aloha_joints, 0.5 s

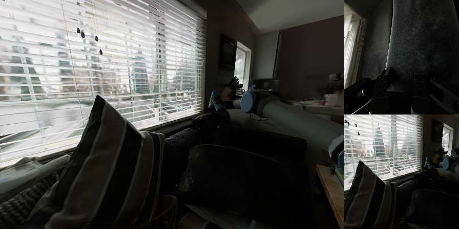R joints -220 -15 25 -141 -98 54, 851 -589 549, 40 -53 -75, -89 -1 -46, 31. Camera 305 622 826, 66 -72 -21, -74 -67 -3
[-3.842, -0.257, 0.436, -2.458, -1.717, 0.950, 0.37]

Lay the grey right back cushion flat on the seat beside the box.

[-3.844, -0.340, 0.463, -2.412, -1.741, 0.964, 0.00]
